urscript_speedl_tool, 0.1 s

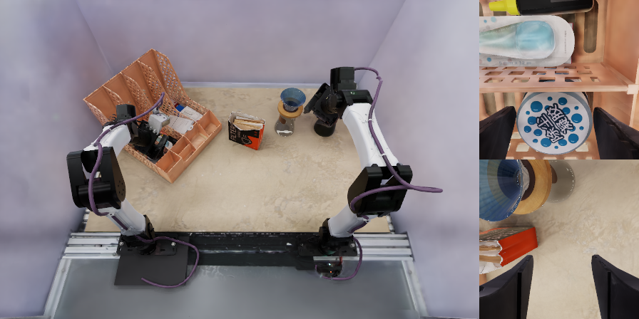R 269 724 588, -2 79 61, 81 37 -46, 54. L -321 882 536, 29 87 40, 80 0 -59, 72. Camera 955, 1 87 49, 100 -1 0

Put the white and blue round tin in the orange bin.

speedl(in_tool([0.000, 0.000, 0.000, 0.00, 0.00, 0.00]), a=5) # right
rq_move(102) # right
speedl(in_tool([0.042, -0.006, -0.064, 0.00, 0.00, 0.00]), a=5) # left
rq_move(38) # left
